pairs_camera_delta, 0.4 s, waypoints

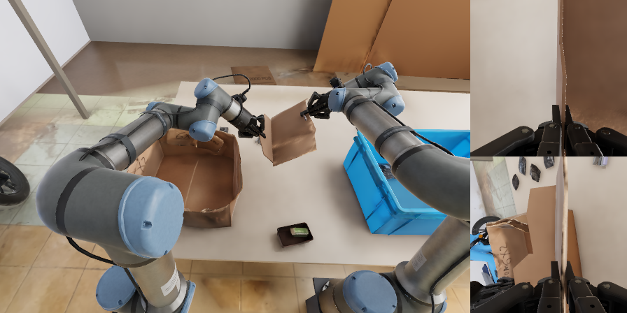R 283 -173 913, -77 36 52, 61 64 47, 6. L 109 -83 886, 68 43 60, 73 -47 -49, 3. Camera 917, 3 -65 -76

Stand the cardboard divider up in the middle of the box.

R: position x=+0 y=+1 z=+1 rotation rx=+0.1 ry=+0.0 rz=+0.0 grip=-6 | L: position x=+0 y=+0 z=+0 grip=+40
